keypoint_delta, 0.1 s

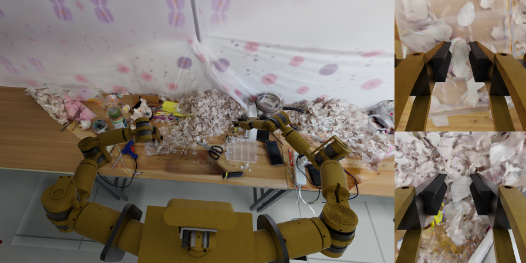R 276 1170 778, -26 77 59, 88 -6 47, 31. L -235 1179 635, 1 97 26, 100 0 -5, 23. Camera 1202, 1 86 51, 100 -1 0

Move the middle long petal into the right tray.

R496500497504501500495502497 L500500500496500500504500500
